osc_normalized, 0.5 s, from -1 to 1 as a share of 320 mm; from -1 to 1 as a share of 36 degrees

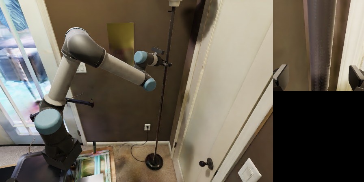R 696 -440 1322, 79 -46 -41, -51 -86 0, 71. Camera -351 -582 1799, 77 28 -58, 34 -94 0

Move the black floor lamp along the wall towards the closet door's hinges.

[-0.132, 0.078, 0.185, -0.002, -0.005, 0.001, -1.00]
